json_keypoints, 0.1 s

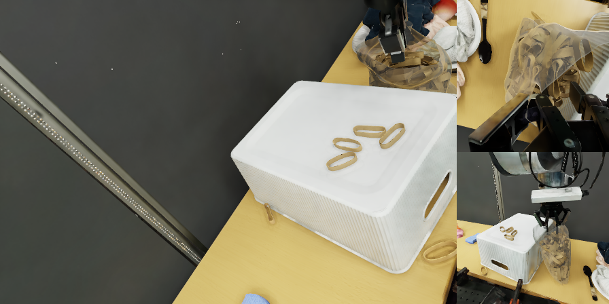R 502 -201 206, 2 -10 -99, -18 98 -10, 34. Camera 302 359 573, 69 -42 -59, -71 -53 -46
{"arm": {"points": [498.8, -189.3, 325.8, 506.5, -227.8, 209.2, 496.8, -174.9, 203.7]}}

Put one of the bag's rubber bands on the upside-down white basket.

{"arm": {"points": [493.4, -190.5, 314.2, 501.4, -228.6, 197.5, 491.6, -175.9, 192.1]}}
